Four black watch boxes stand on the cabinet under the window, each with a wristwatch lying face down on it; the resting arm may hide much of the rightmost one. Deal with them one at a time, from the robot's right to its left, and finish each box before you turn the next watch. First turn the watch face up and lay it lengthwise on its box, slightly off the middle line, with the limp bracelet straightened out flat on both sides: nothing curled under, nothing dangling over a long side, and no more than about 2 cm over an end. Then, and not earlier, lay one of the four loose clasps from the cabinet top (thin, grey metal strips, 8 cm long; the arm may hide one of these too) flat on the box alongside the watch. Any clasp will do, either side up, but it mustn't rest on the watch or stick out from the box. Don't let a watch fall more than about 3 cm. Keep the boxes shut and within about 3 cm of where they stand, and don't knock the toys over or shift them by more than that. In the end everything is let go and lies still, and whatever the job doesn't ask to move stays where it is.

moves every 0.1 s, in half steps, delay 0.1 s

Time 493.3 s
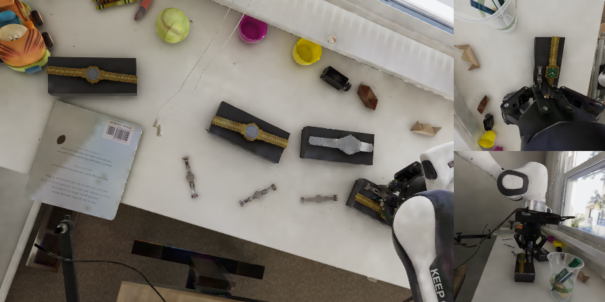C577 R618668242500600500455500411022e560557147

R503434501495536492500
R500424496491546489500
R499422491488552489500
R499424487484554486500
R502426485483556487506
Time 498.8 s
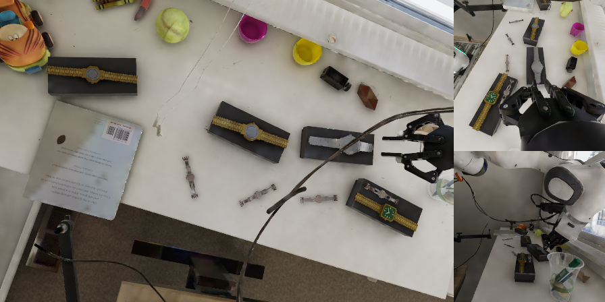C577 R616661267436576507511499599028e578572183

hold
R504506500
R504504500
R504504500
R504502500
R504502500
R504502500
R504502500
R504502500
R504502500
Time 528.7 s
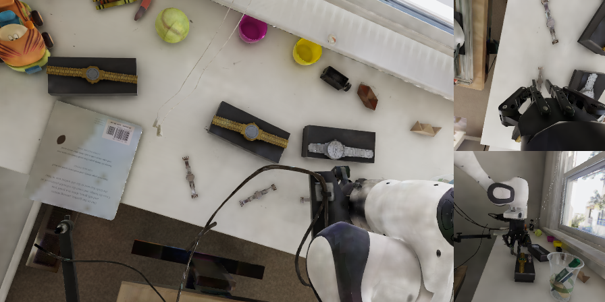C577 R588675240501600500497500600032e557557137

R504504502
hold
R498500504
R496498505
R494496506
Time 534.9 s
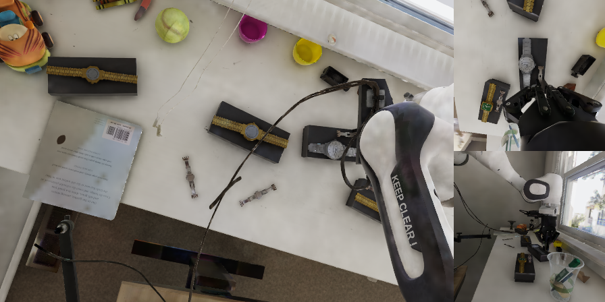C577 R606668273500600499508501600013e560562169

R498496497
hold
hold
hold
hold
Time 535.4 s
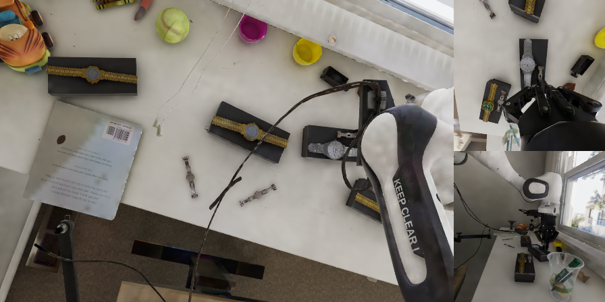C577 R606667273500600500508500600013e560561168

hold
R501506502
R501510502
R501510502500502500514
R501508502500502500510
R502506503500500500510
R502504503
R503504505
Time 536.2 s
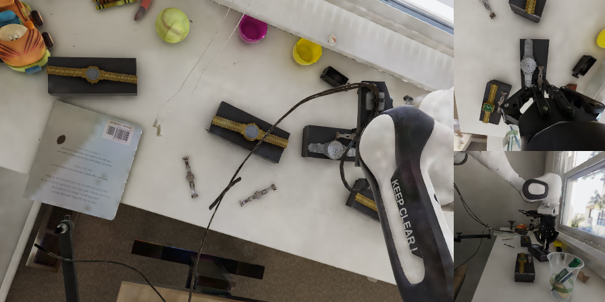C577 R605668272500600500509500600022e560561168

R502504503
R502504503
R502504503
R502504503
R502504503
hold
R489482502501502509500
R478462499503504519500
R462458496503506531500
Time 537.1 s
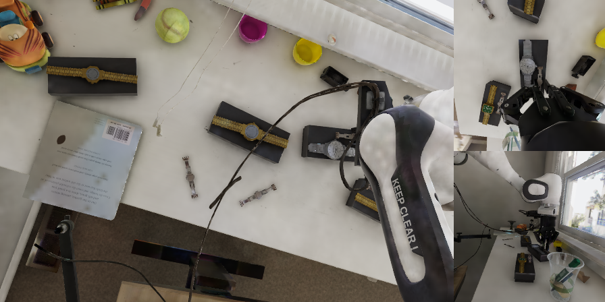C577 R605668273498600501510499599022e561561168

R451454486502506541500
R443460481503504546500
R438464480505504549500
R435470480505504549506
R434474478508504550506
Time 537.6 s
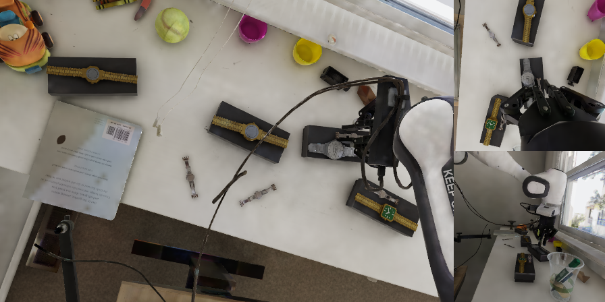C577 R596664273473596506517499598023e562561167

R433478476508504550505
R434484473508504550500
R432488472509506549500
R431490473510506550500
R449490475508502535500
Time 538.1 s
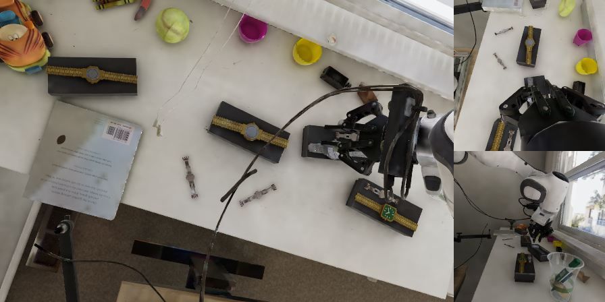C577 R584662272446583514524500597029e563561167

R453490475507502533500
R456488478508500531500
R454486479508502531500
R467488481505500523500
R471490480506498520500
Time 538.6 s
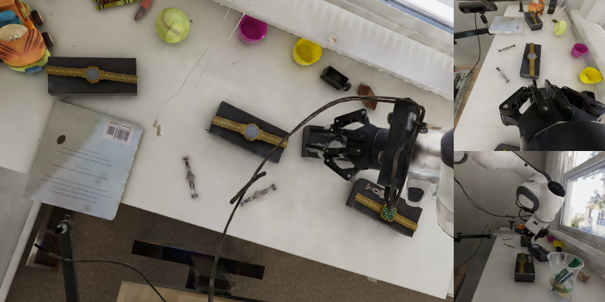C577 R576662270431570520528500596029e564561166

R472488482505498518500
R473488484506498520500
R473490484506500520500
R475490483506500520500
R475490483505500518500
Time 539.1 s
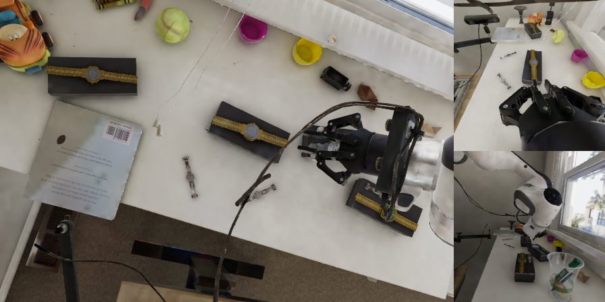C577 R573662269426563523530500595029e564561166

R480490484504498514500
R486490485504496510500
R490488488502496506500
R493488488502496506500
R493488488502496506500
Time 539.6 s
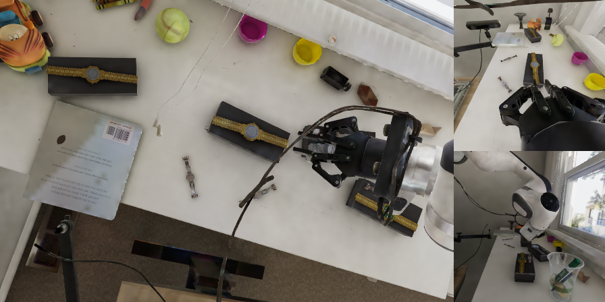C577 R570662269423558526532500595029e564561166

R493488488502496506500
R495490492
R497494495
R496496498
R497498499
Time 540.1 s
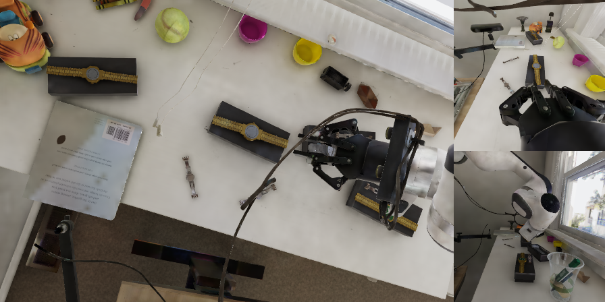C577 R570661267421555525530500595029e564561166

hold
hold
hold
hold
hold
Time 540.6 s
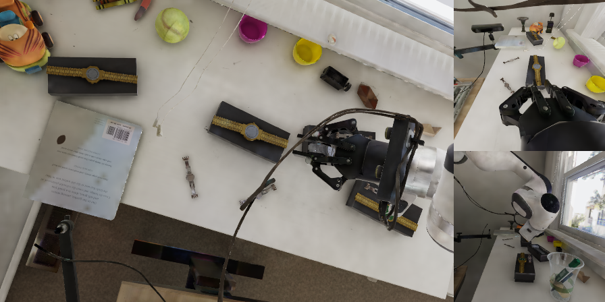C577 R570661267420555525530500596029e564561166

hold
R484504505
R473508510
R464510511
R469514510499500498500
R481520507
R492524505
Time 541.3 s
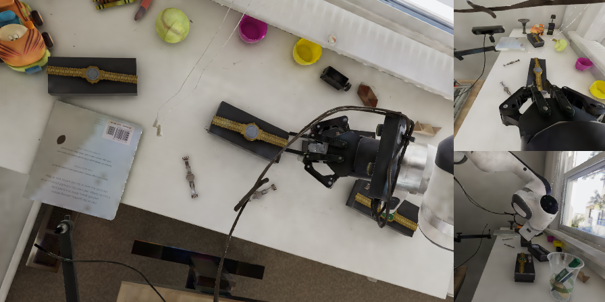C577 R565661268419554523528501596029e564561167

R499524506
R503526505
R504528507
R504530507
R504532507
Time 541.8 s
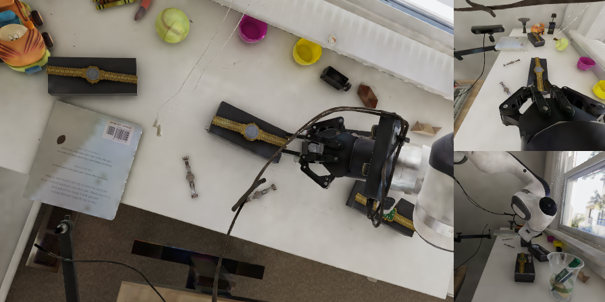C577 R564663268419554524529501596029e564561167

R504530507
R504530507
R504524507
R504522507
R504518507
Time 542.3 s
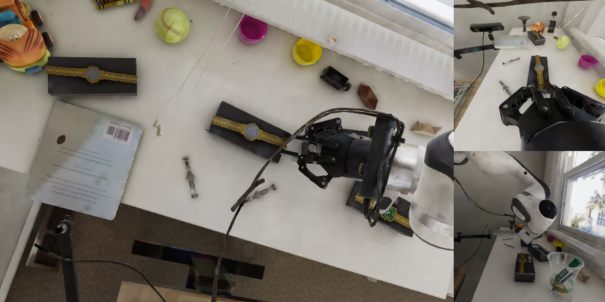C577 R564665268419554523529501596029e564562168

R504516507
R504516507
R504516507
R502514506
R500510504
R501506502
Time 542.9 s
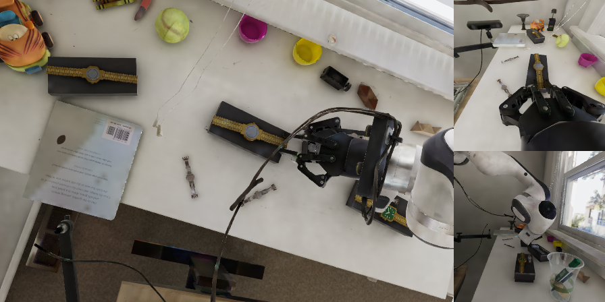C577 R564667269420555524529500596029e564562169

R503506501
R503506501
R503506501
R503506501
R503506501
R503506501
R503506501
R503502501
R503498501
R503500501499500498472
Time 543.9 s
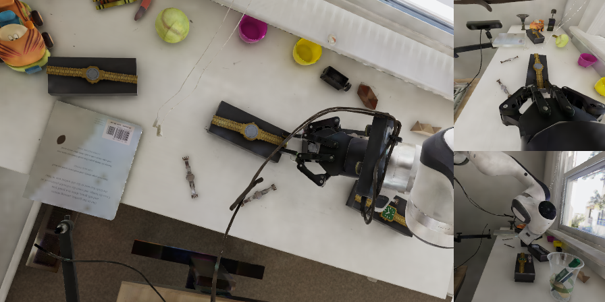C577 R564667269420555524529500596029e564562169

R503500501499500498472
R502500499499500498474
R501500497499498498484
R501500497499498498484
R501500497499498498484
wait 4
R501492497
R501486497
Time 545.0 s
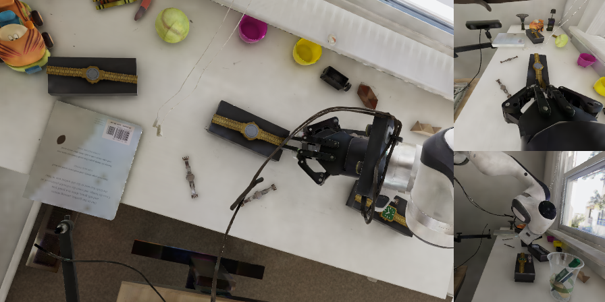C577 R565667269420555525530500596016e564562168

R507460493496500490490
R511436488493504481490
R519420481488508470490
R518406477488510463490
R515402472487512461490
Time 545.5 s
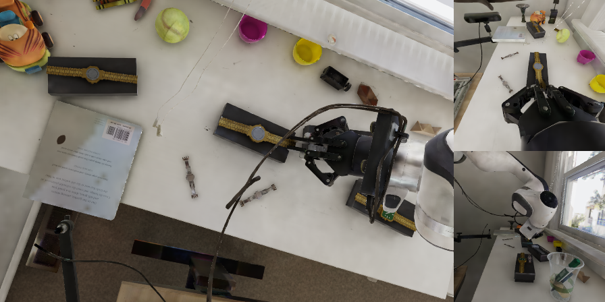C577 R569663268428565522529500596016e562560164

R514406465486514459490
R512416459484514460490
R513424456484514460490
R513428456484514460490
R515430457483514459490
